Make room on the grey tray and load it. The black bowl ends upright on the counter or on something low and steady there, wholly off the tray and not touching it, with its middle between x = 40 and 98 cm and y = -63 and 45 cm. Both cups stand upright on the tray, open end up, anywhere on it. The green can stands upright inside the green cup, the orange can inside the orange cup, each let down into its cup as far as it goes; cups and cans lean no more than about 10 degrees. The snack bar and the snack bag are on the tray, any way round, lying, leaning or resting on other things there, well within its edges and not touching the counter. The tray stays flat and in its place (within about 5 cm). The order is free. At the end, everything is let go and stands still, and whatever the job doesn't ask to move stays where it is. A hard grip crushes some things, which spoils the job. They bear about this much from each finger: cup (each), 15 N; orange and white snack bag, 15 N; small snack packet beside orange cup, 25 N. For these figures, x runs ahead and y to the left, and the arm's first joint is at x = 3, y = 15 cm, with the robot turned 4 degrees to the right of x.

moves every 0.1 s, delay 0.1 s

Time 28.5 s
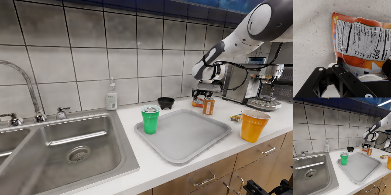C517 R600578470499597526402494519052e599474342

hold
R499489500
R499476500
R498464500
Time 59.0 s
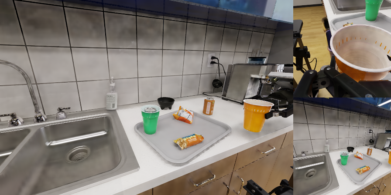C517 R608552365409537481480500598080e672454282

hold
R488500504500504500500
R476500509500509500500
R451500518500518500500
R430499525500526500500
R416499526500531501500
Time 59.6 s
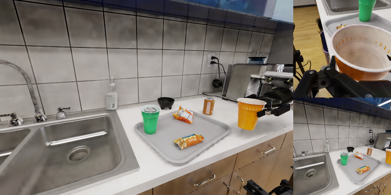C517 R598551371408537492491499600080e672454282

R411501524499533500500
R422509518499530500500
R433516513498527500500
R458531506498519500500
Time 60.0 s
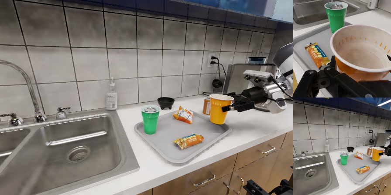C517 R574551380409538519520498598080e673458283

R477543502499512501500
R491544499499507501500
R499542498500505500500
R502531499500504499500
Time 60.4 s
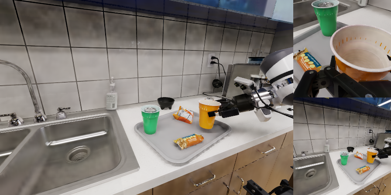C517 R567560381410536526528501596080e675467286

R502523499501503498500
R502517498501502497507
R502516497500501496507
R502516496500501496505
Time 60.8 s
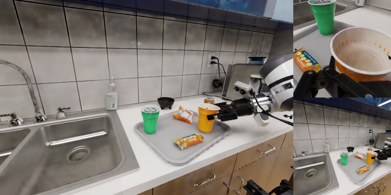C517 R567561382410534527529501596087e676471287

R502516495500501496500
R502514495500501496500
R501509495
R500504496
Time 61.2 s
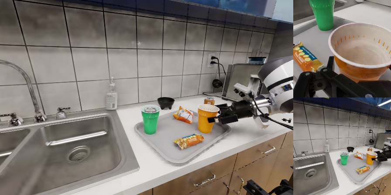C517 R568565381411537528530500595087e676471288

R500501497
R500499497
R501499497
R501499498
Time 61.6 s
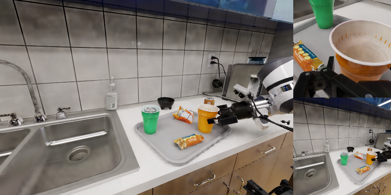C517 R567566381412537528530500595087e676471288

R501499498
R502499499
R502498499
R502498499
R501498499
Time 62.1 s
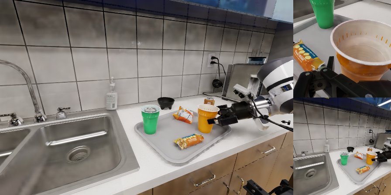C517 R568566381412538528530500595087e676471288

R500498499
R500498500
R500498500
R500498501
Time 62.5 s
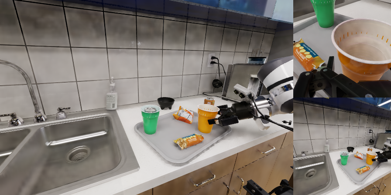C517 R568565380412538528530499595087e676470288

R499498501
R499498501
R499498501
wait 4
R512498496
R525496492
R546492486
R563490480500498499500
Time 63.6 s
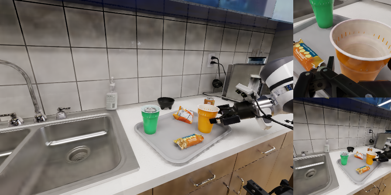C517 R572564380412537529532500595087e676468284

R560484488502493490500
R551479498503488481500
R530470519504481469500
R514463536504475459500
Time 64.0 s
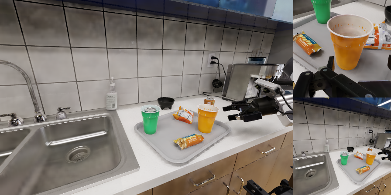C517 R589557380414542528528493596087e672455278

R506466548504472452500
R504471554504471447500
R507479557505471446500
R513483559506472446500
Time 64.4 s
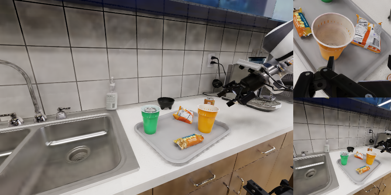C517 R588547394434574511495481598087e652434290

R520489560507473448500
R522491563508474450500
R522494564508475452500
R519497564508476454500
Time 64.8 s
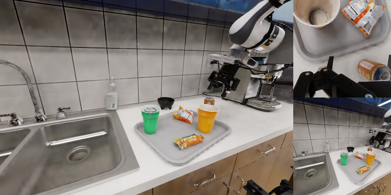C517 R590544410477597506459485590087e628425304

R516499556506481463500
R513500548505485470500
R511501535503491482500
R510503526502495489500
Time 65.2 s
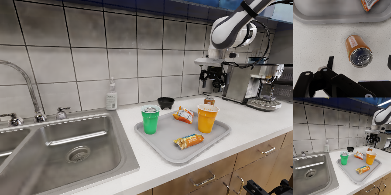C517 R592543421508599510441497581087e618427311

R509503519501498494500
R507503516501499496500
R505502514501499497500
R503501513501499497500
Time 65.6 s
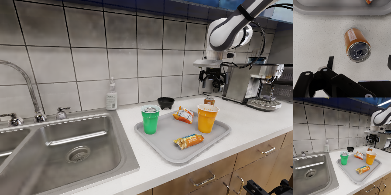C517 R594544423510599510440498580087e617428313

R501501511
R500501507
R499501504
hold
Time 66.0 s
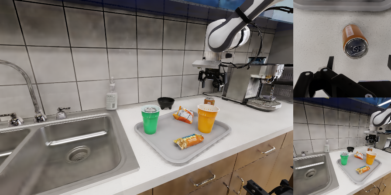C517 R594544426512599511440499580087e617430315

hold
R501499499
R501499498
R501499498
R501499498
R500499498
R500499498
R500499498
R501499498
R502511500
R504524502500499499500
R506541504
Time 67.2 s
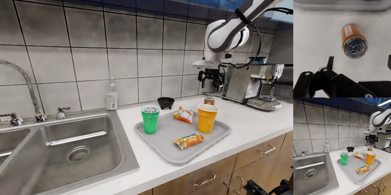C517 R596545426513599511440500580087e618431316

R504555507500499499500
R500553509
R498545510
R496527512502499502500e509521515
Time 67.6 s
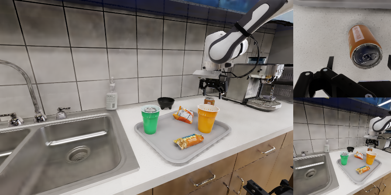C517 R598560425516598509439503579087e619435320

R496513512503500502500e508514509
R495504512503500502500
R494501510502500503500
R493500508502500503460
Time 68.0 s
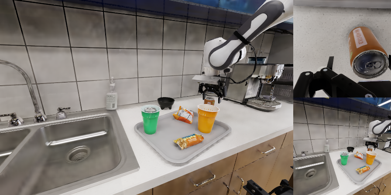C517 R599562426517598509439503579087e620439323

R494501507502500503460
R495502505501500503460
R497503504501499502466
R498503503501499502476
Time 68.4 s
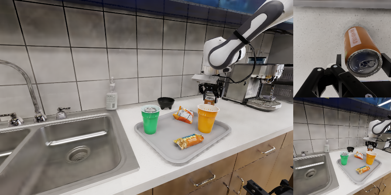C517 R597562428515598510439501579058e621439323

R499503501500499501482
R499503500500499501482
R499503500500499500482
R499503500
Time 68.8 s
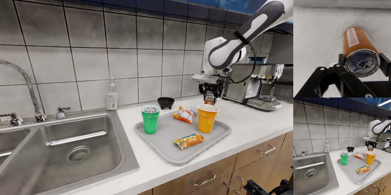C517 R598562428515598511439500579058e621439323

R499503500
R499503500
R499503500
R499503499
R499503499
R499503499
R499503499
R499503499
R499491499
R500480499
R509458492
R519436486
R530423474
R537418459498501498490
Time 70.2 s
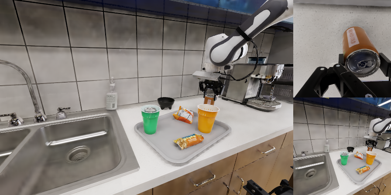C517 R600554430511599513438496578058e623435318

R519424439497501496490e483437429
R499432425496501495490e467437424
R473445416496501495490
R458456412496501494490
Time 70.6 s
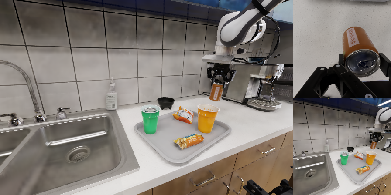C517 R600534420507599514438493578058e620423304

R451466412496502492490
R451472414497502492490
R456481418498503491490
R462487423500503491490
